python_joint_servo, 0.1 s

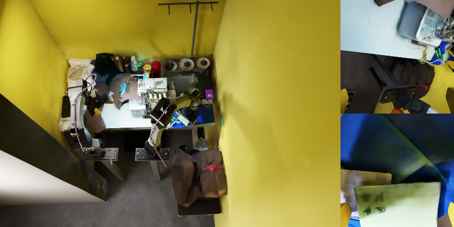R joints -40 107 69 -52 0 0, 247 -372 17, 0 0 -100, -65 -76 0, 92. L joints 10 73 73 -85 32 -17, 218 109 206, 15 -51 -85, 38 -76 53, 93. Camera -442 -283 1421, 45 1 -89, 1 -100 -1
right.servo_j([-0.706, 1.870, 1.202, -0.908, 0.002, -0.006])
right.gripper.move(0.092)
left.servo_j([0.171, 1.282, 1.273, -1.486, 0.557, -0.293])
left.gripper.move(0.093)

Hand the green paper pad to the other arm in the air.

right.servo_j([-0.709, 1.867, 1.162, -0.880, 0.000, -0.025])
right.gripper.move(0.093)
